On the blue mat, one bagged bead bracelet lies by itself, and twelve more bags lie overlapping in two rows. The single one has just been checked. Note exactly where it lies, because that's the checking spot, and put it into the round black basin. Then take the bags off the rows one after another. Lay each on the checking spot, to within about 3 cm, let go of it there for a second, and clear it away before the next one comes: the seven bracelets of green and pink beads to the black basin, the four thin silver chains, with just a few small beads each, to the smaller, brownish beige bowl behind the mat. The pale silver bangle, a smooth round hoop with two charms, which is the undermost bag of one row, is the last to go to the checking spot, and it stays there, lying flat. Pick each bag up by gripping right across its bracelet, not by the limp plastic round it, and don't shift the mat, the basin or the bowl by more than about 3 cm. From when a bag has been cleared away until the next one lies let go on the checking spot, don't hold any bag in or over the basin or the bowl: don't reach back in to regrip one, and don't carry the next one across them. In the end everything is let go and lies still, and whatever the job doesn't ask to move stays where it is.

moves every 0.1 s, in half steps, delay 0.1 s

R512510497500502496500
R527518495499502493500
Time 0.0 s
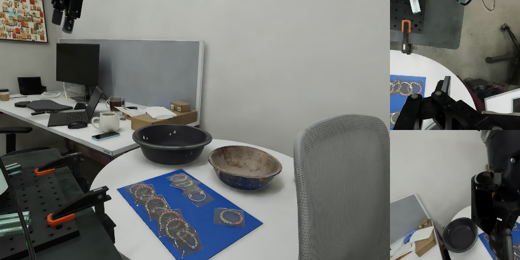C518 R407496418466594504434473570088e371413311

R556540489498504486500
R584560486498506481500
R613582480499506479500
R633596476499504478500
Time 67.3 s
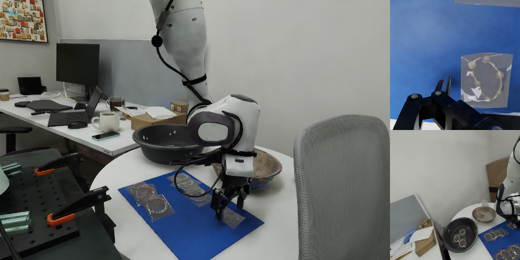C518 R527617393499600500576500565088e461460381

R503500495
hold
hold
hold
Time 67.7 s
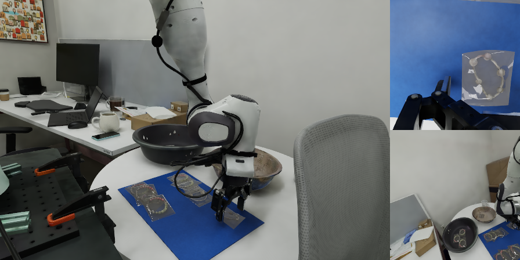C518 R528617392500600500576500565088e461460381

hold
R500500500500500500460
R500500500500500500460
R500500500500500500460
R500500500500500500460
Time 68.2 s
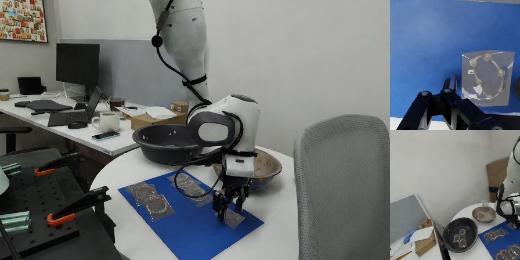C518 R528617392500600500576500565063e461460381

R500500500500500500460
R500500500500500500460
R500484500500500500460
R500468500500500500460
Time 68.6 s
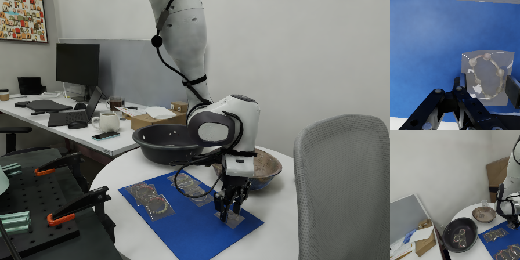C518 R528617392500600500576500565053e461460381

R502432514501498498490
R504398530503494499490
R503366561503478499490
R499348583502466501490
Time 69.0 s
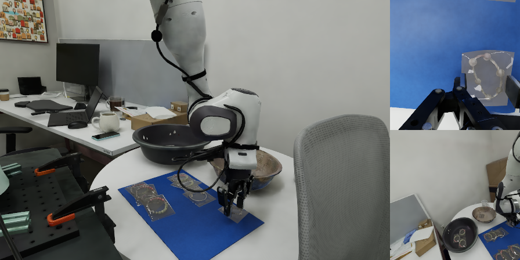C518 R531611394503600499574498567053e459457382

R498346603502452501490
R496352613500442500490
R496370622501432498490
R501388626501426498490
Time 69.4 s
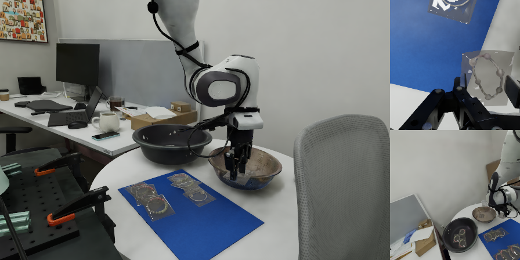C518 R534591411507600500557496582053e451446384

R506430630499422497490
R507466636499418497490
R513530625499420497490
R521582611500420496490
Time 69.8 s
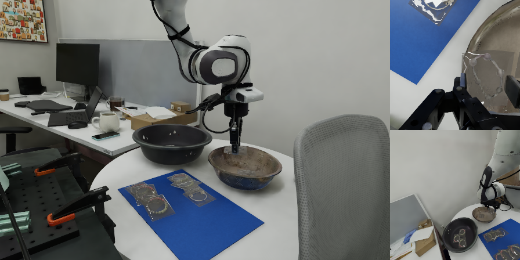C518 R534579432510599503522495597053e447444387

R531628585500426496490
R541654568503430495490
R546648552504442495490
R548634544504452495490
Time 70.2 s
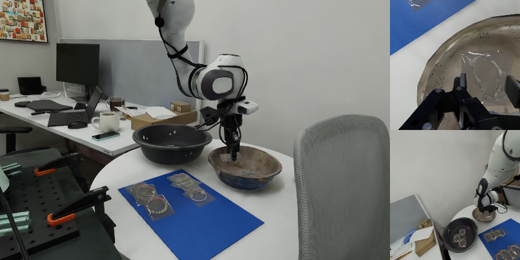C518 R534595444511599505486497599053e452457391

R546600539506468496490
R540574536508480497490
R534548531508488497490
R529530527507492499490
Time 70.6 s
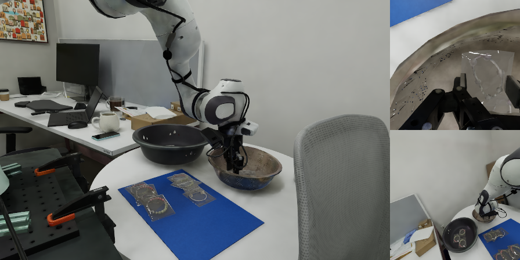C518 R538611447511599506471498596053e457473392

R524514520507494499490
R519506516506496501490
R515500511506496501490
R514498509505496503490
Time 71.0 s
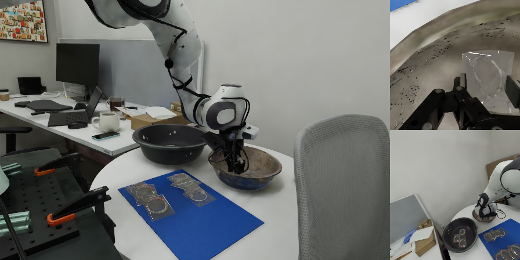C518 R539614449512599507470497595053e457478393

R510498507505496503535
R511498505505496503535
R508500502504496502535
R504500500501498503527
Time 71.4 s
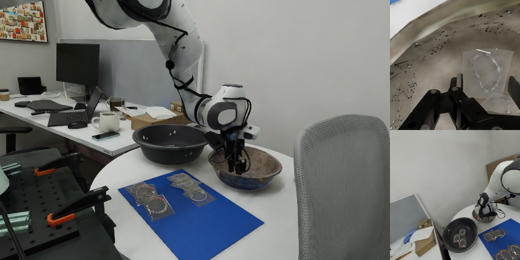C518 R541614450512599509469495595070e458479392

R499500502501498503518
R497502503499500502508
R495502502
R496500500
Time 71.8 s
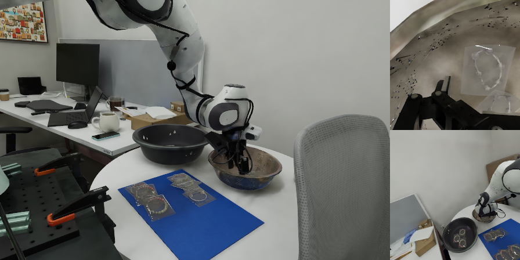C518 R541614450512599510468494595088e459479391

hold
hold
hold
hold
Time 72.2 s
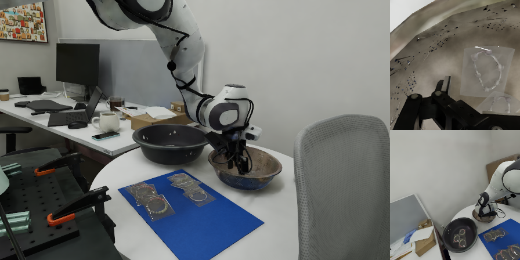C518 R541614450511599509468495595088e459479391

hold
hold
hold
hold
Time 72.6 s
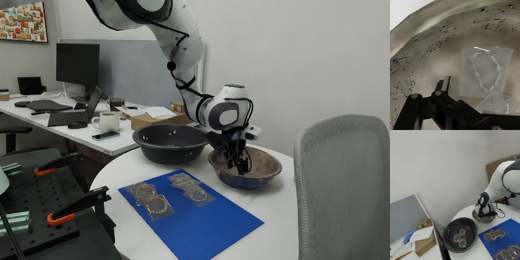C518 R541614450511599509468495595088e459479391

hold
hold
hold
hold
hold
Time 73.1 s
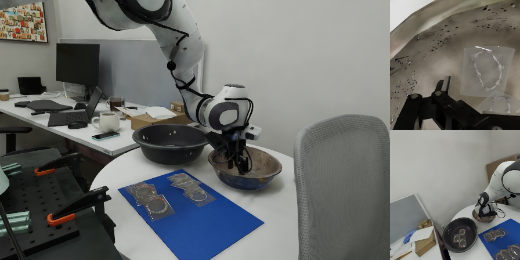C518 R541614450512599509468495595088e458479391

R493484497
R490468493
R480432486502504501500
R469400477501508503500
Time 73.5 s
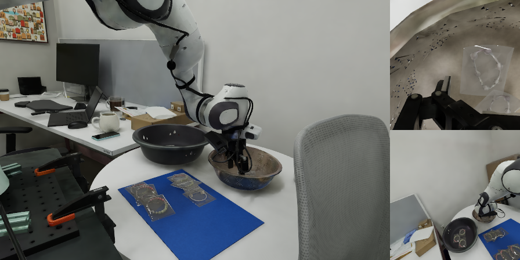C518 R541613450512599509469495595088e458477391

R454362466500520504500
R441336457500534504500
R421338443498546508500
R403348433498556510500
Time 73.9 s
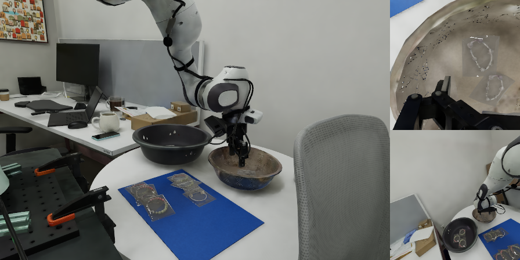C518 R540597448513599508480494598088e454463391

R380402418499564513500
R363452406499568513500
R349506392499572513500
R346536389499574511500
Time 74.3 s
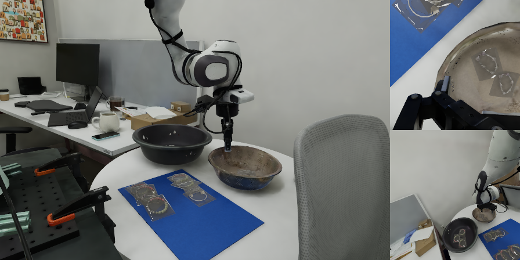C518 R523583437507600503518496598088e444444390

R353552390501574507500
R357556394500574504500
R363554397501570503500
R366552400501566503500
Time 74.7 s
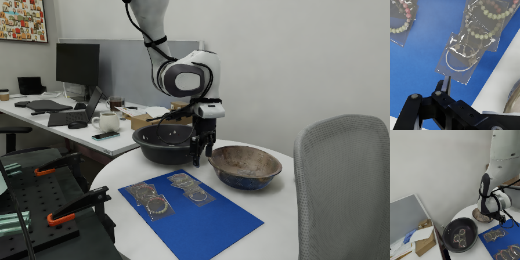C518 R503594421502600499555500583088e439439391

R368550405502558501500
R371548412502552501500
R387540425504538500500
R404536436505526498500
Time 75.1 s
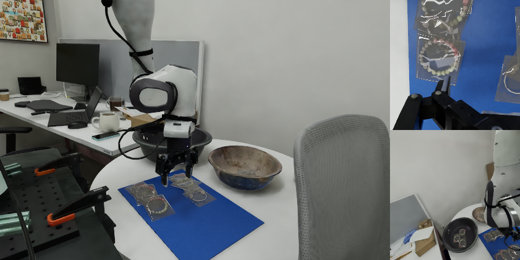C518 R483603406499600498577502564088e439439391

R433526454503514497500
R454520466503506497500
R476510485
R489504499504496495500
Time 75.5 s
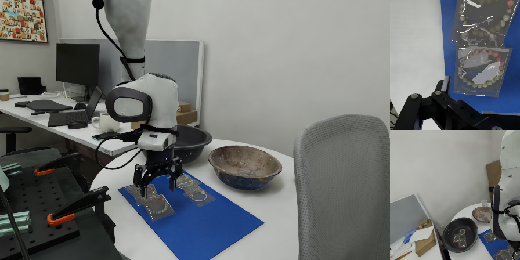C518 R474607399498600498582503558088e443440388

R497498505504494495500
R500496509504494495500
R500496509504494495500
R501496507504494495500
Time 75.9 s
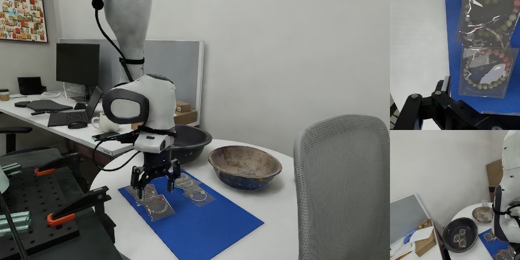C518 R473608399498600498582503557088e445440387

R502498505503494495500
hold
hold
hold
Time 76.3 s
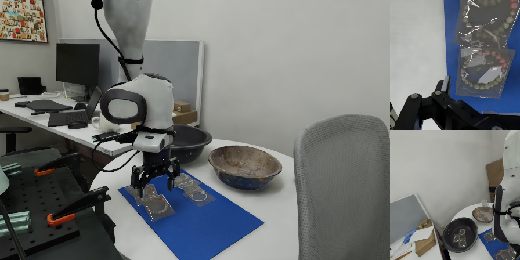C518 R473607399500600500581500559088e446440386

hold
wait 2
R500514500
R501526498
R503544499
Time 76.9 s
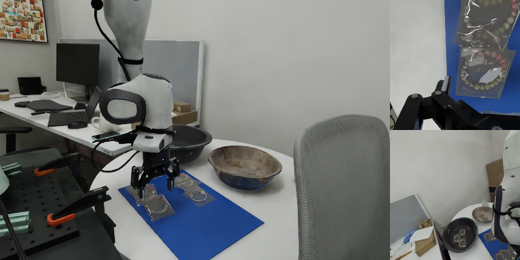C518 R473607399500600500580500559088e446441386

R506558501
R509558504
R511554505
R512538508
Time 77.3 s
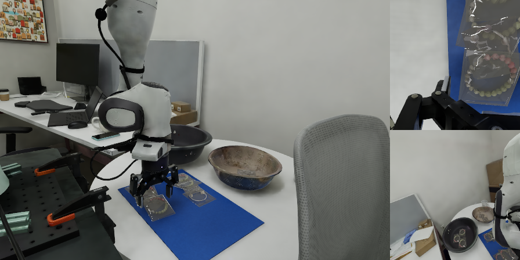C518 R473614398500600499581500559088e450447387

R511524510
R508512510
R508506510
R507504510502498501460
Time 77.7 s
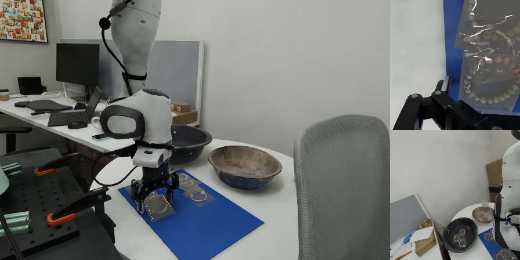C518 R473617398500600499581500559088e452450387

R507504508502498501460
R505504504502498501460
R503504503501498503460
R506488501501498503460
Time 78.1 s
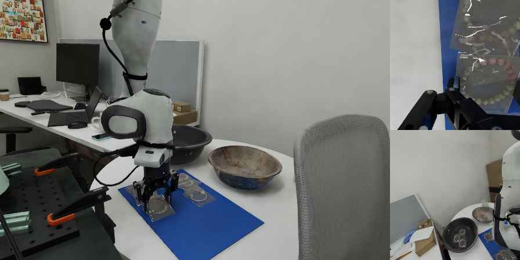C518 R474617399501600500581500559066e452450387

R511474501501498503460
R526442497501498503460
R540410494
R569394490
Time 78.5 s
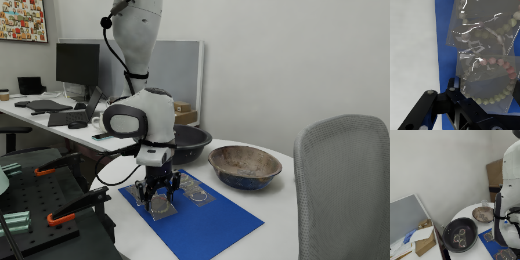C518 R476615399501600500581499559065e451448386

R589388488
R612416486
R628450485
R640488483
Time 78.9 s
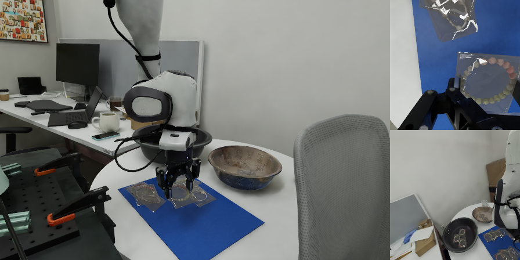C518 R495602397502600501580498559065e448440383

R647516482
R637538484
R629554487
R602564490
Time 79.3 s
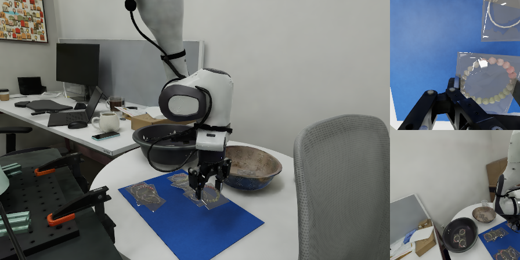C518 R516603394501600501581498559065e453445382

R579568495
R550562501
R528554506
R514540509
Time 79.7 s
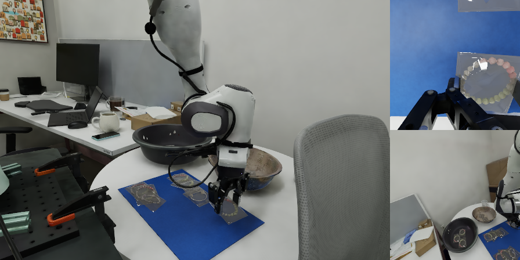C518 R525612392501600501581498559065e459455382

R504528511
R502514510
R500504509
R498498508
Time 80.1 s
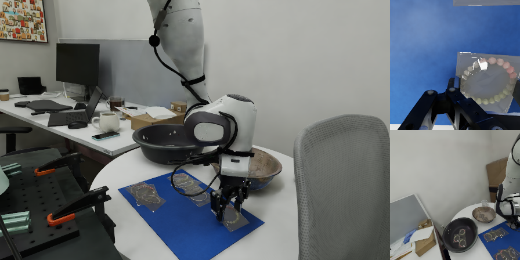C518 R527617392501600500580499560065e460460383

R498496508
R497496507500500504523
R497496507498500504523
R496500505499500502523
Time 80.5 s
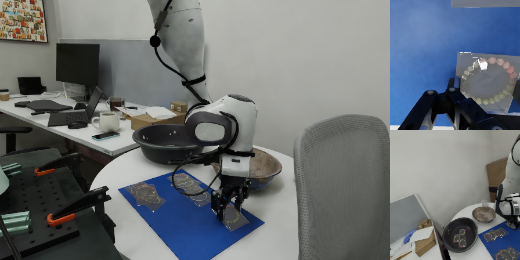C518 R527617393500600501580500560072e460460383

R497504503499500502516
R496506500498502499506
R496504500
R497504501
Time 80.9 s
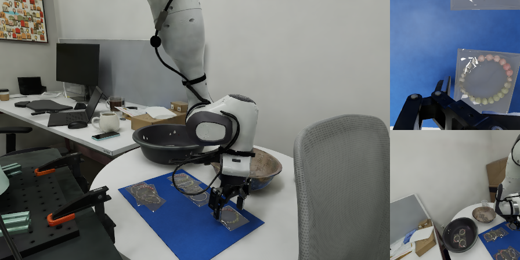C518 R526617393500600501580500560088e460460383

hold
hold
hold
hold
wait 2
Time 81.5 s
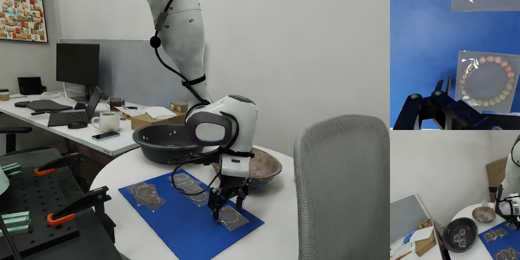C518 R526617393499600501580500560088e460461383

hold
R503500497
R504500495
R504500495
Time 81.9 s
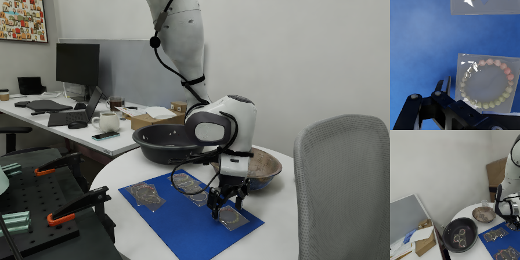C518 R526618394499600500581500559088e460461383

R502500496
R501500498
hold
hold
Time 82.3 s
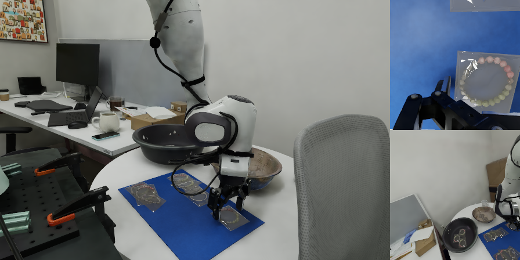C518 R526618394500600500580500559088e460461383

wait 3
R499498497499500502460
R498500499499500502460
R498500499499500502460
R497500501501500503460
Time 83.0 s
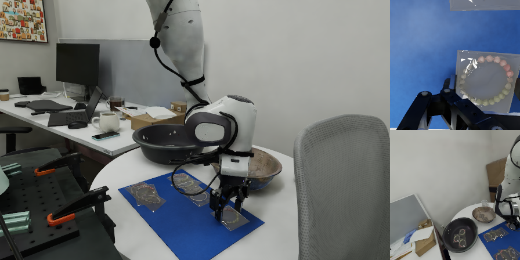C518 R526618393500600500580500559070e460461384

R497484501501500503460
R497468501501500503460
R491432514501500503460
R483398527
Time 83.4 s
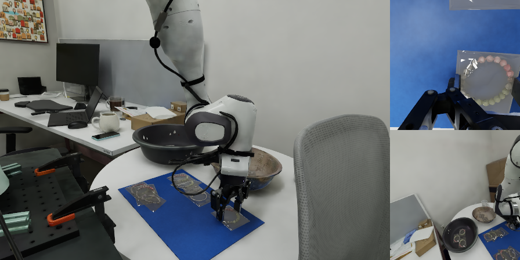C518 R527616393501600499580499559065e458459384

R463366556501492503490
R444346578503486503490
R425346595503474503490
R414352604502466505490
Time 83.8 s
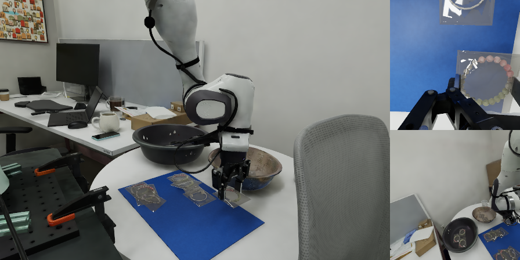C518 R527602402503600500577498563065e452450386

R405372610500458504490
R405390615501454503490
R402418620501448503490
R403440623501444503490
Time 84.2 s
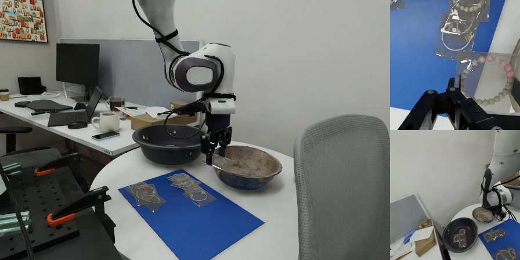C518 R516585422504600501562496578065e440438389

R405462628499440502490
R407478633502436501490
R410486637502434501490
R416488642502432501490
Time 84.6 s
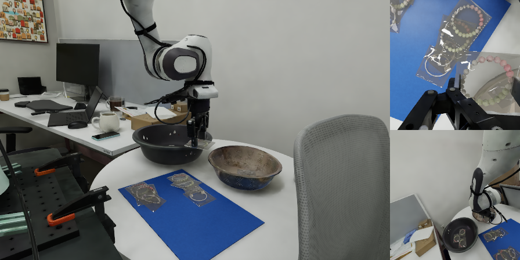C518 R500580446505600503534496594065e431435393

R424490645503432499490
R429496648501432498490
R431508649501434498490
R433520650498436499490
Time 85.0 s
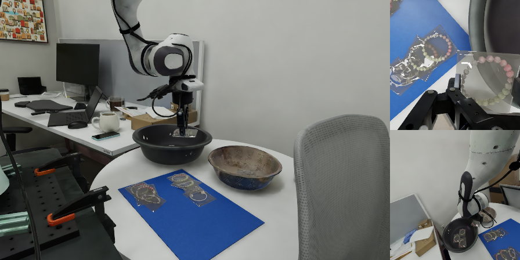C518 R487578468506600506502494600065e426438398

R445556638498442499490
R457588626498444499490
R479624592498450499490
R498648565500456500490
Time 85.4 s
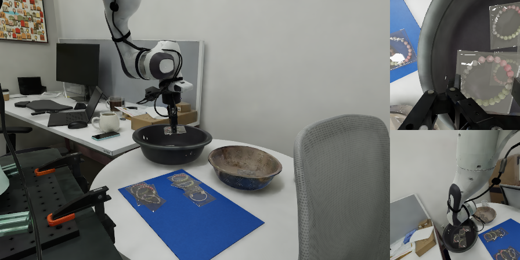C518 R477585484506600507478494597065e425446405

R515646544500470500490
R523634537504480500490
R526604534506488501490
R522580532506492501490
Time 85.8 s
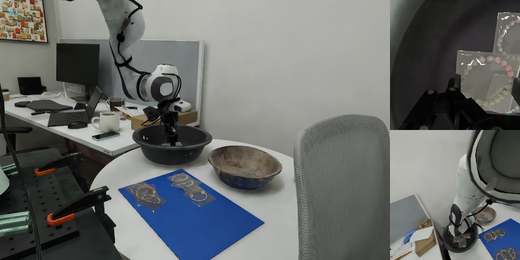C518 R476606488506600505465497594065e427463411

R520552529505494503490
R516534527505494503490
R513516524505494503490
R511506518505496503490
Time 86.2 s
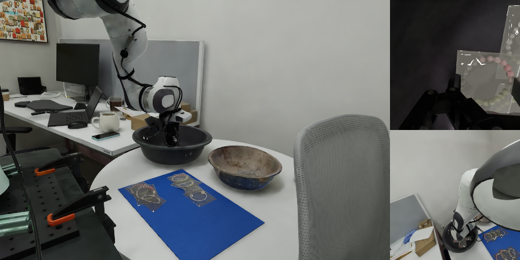C518 R478615490507600506464497593065e428472413

R508500515505496503490
R508498512505496504490
R507500510505496504523
R505500509505496504523
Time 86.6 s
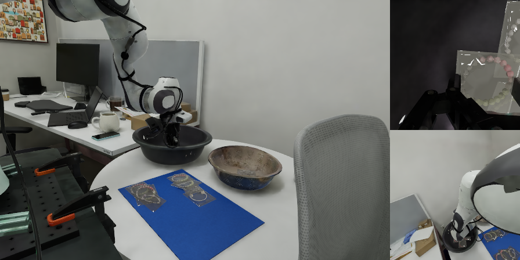C518 R478615491507600506464496593065e429473413

R506502507503496503523
R505500504504498502516
R501502503502498501507
hold
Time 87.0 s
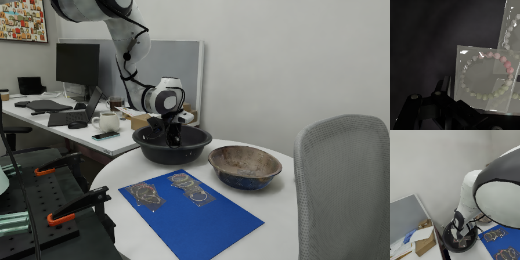C518 R479615492505600508463494593088e431474413

hold
hold
hold
hold
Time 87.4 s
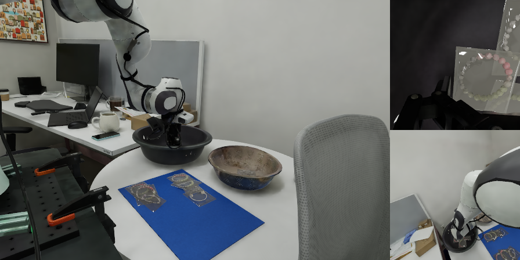C518 R479615493505600509462494592088e431474412

hold
R500484496
R498468490
R495434482498502499500
R492398470
R485358456497516501500
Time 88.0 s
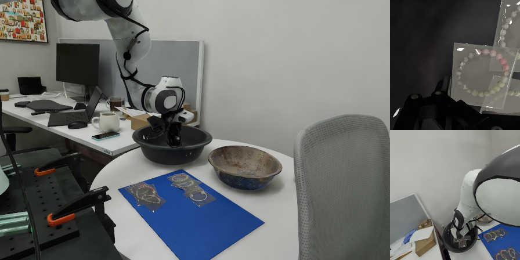C518 R479613493505599510462493592088e430472412

R481328441495528502500
R475316420493542506500
R466316403491552509500
R462352377490560511500
